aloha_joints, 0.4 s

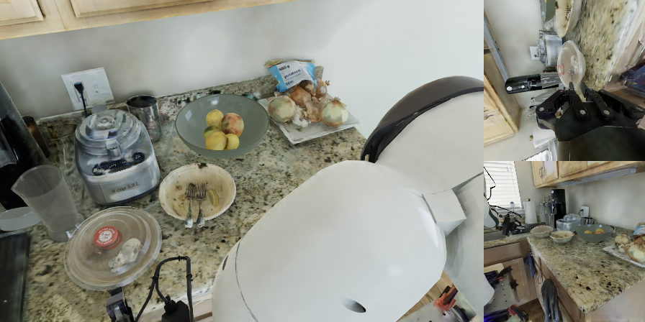R joints 74 32 -1 -117 -97 117 60, 368 539 106, 94 5 -34, -34 0 -94, 24. Camera 19 450 741, 65 -31 -69, -43 -90 0
[1.298, 0.559, -0.023, -2.048, -1.689, 2.047, 1.040, 0.28]

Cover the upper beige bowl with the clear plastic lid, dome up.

[1.320, 0.353, 0.015, -2.140, -1.573, 1.981, 0.890, 0.28]
